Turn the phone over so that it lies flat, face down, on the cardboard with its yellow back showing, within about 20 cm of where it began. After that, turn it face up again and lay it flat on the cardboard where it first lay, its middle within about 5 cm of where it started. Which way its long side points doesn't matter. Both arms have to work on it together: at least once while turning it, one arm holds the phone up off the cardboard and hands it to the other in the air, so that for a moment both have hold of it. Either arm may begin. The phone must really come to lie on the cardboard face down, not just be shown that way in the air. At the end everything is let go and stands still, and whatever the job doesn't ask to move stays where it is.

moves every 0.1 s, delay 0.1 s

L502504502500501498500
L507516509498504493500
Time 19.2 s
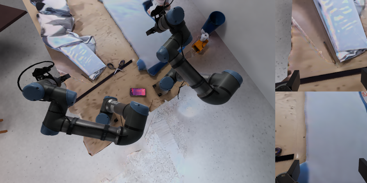C582 R527689394477589540587500549088 L370688302477588542588499548087

L515534518496509485500
L527551527493515476500
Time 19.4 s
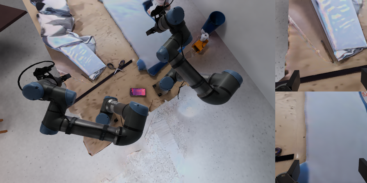C582 R527689394477589540587500549088 L371690303480588542588497547087

L540562531491519469500
L555569532488522464500
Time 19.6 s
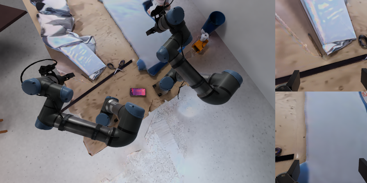C582 R527689394477589540587500549088 L377701309502592538591483538087

L570571529485523461500
L583570522482524458500
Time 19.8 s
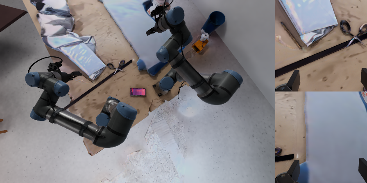C582 R527689394477589540587500549088 L384711313521592532590469530087

L593564514479524457500
L597555503476524457500
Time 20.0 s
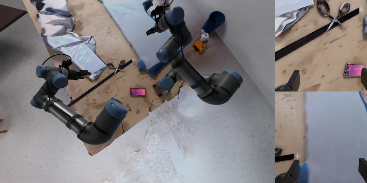C582 R527689394477589540587500549088 L403727318555583512580444520087

L597545495473523459500
L592535487472521461500
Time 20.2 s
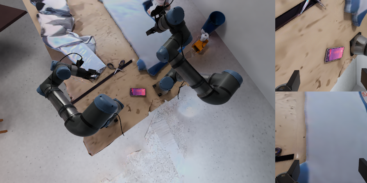C582 R527689394477589540587500549088 L416735319571570496569430518087

L584526483471518465500
L573518481472516470500
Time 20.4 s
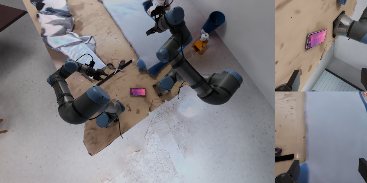C582 R527689394477589540587500549088 L433742317584547474553418523087

L561513482473513476500
L548510484477511481500
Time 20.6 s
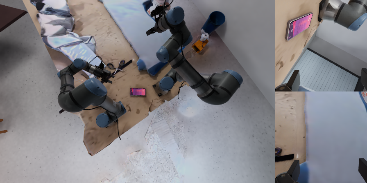C582 R527689394477589540587500549088 L450746312588518456536414537087

L535506488482508486500
L521504493489505492500
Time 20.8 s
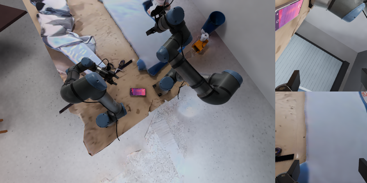C582 R527689394477589540587500549088 L459748309586501449529417547087

L509501497495502497500
L502501500
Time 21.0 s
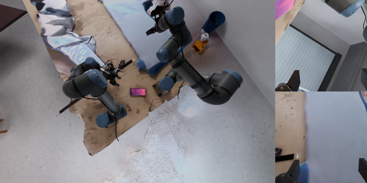C582 R527689394477589540587500549088 L462748308584494446527418551087

hold
hold
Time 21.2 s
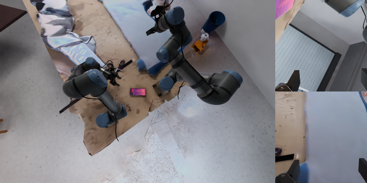C582 R527689394477589540587500549088 L462748308584494446527419552087

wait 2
R497502499
R487510494498497500500
R472521487496493499500
R457533478494489498500
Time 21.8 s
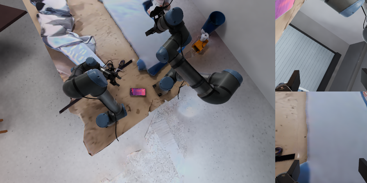C582 R524691392476589539586501550088 L462748308584494446527419552087

R446543469492486497500
R440552457491484496500
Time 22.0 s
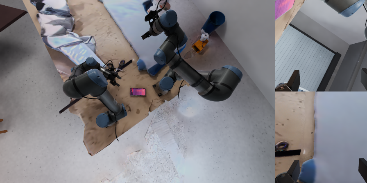C582 R519695390475590535584502555088 L462748308584494446527419552087

R437559445490481495500
R439564432489480493500
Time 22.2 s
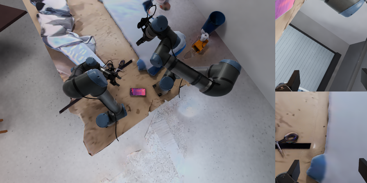C582 R508704383474593528578503562088 L462748308584494446527419552087

R445568421489478491500
R456571412490478490500
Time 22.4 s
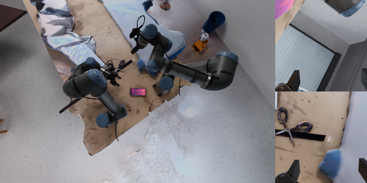C582 R494718368476596516567505574088 L462748308584494446527419552087

R468572406491477489500
R483571404492478487500
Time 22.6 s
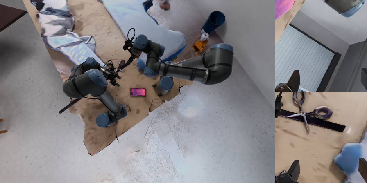C582 R486731351480598507556506582088 L462748308584494446527419552087

R497568405493477486500
R511565411495478486500
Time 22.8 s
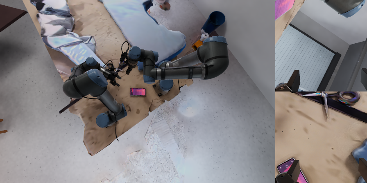C582 R483743334488599499545506589088 L462748308584494446527419552087

R522561420497479486500
R530555430499481487500
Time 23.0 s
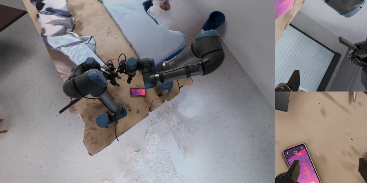C582 R485752322495600496535506593088 L462748308584494446527419552087

R536549441500482488500
R537542453501484489500
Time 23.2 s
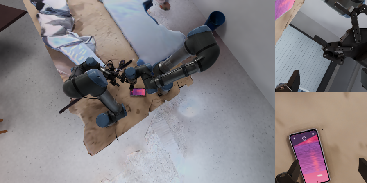C582 R491765305506600495521504598088 L462748308584494446527419552087

R536535465501486490500
R531528475502489492500
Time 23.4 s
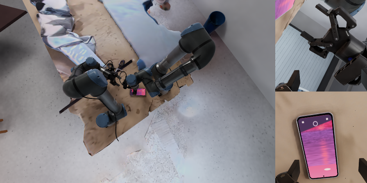C582 R498772297513599496511502599088 L462748308584494446527419552087

R525520483502492494500
R515512491502495497500
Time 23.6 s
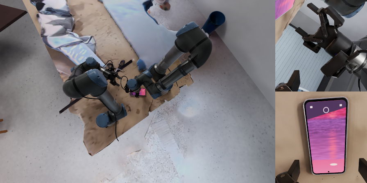C582 R502776294517599498506501600088 L462748308584494446527419552087

R507505496
R502502500
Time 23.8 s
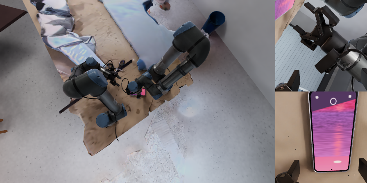C582 R506779291520598500502500600088 L462748308584494446527419552087

hold
hold
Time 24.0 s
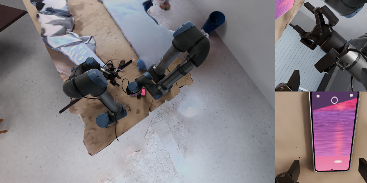C582 R506779291520598500501500600088 L462748308584494446527419552087

hold
R499506503
R497510505500500502500
R496514506
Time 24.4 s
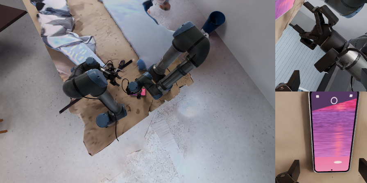C582 R506780292519598500501500600088 L462748308584494446527419552087

R496514506500500503500
R497515505500500503500
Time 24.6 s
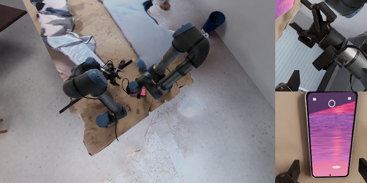C582 R505782292518598500501500600088 L462748308584494446527419552087

R497515504500500503500
R499515502
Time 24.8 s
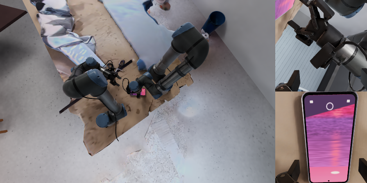C582 R505784293516599500501500600088 L462748308584494446527419552087

R500515501
R501512500
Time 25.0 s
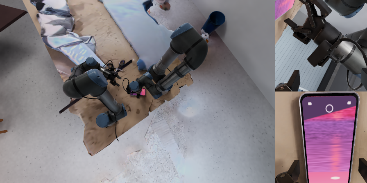C582 R504788294515599500501500600088 L462748308584494446527419552087

R500510500
R500506500
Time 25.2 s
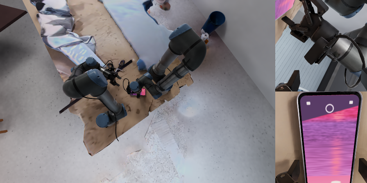C582 R504790294515599500501500600088 L462748308584494446527419552087

R500505500
R500502500
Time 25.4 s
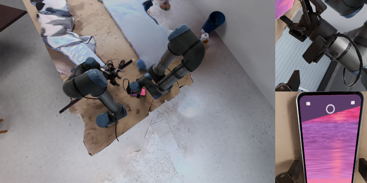C582 R504791294515599500501500600088 L462748308584494446527419552087

R500502500
R500500501500500500460
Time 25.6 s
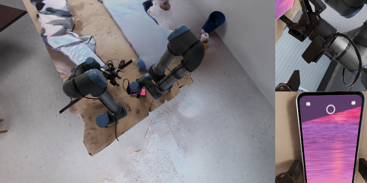C582 R504791294515599500501500600088 L462748308584494446527419552087

R500500501500500500460
R500499501500500500460
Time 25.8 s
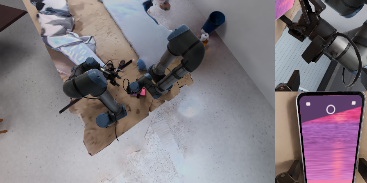C582 R504791294515599500501500600083 L462748308584494446527419552087

R500499500500500500460
R500493500500500501460
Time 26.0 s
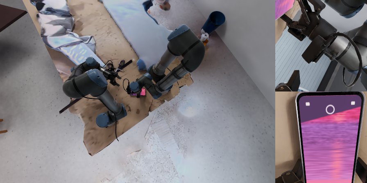C582 R504791294515599500501500600079 L462748308584494446527419552087

R500488500501500501460
R498483500505500504490
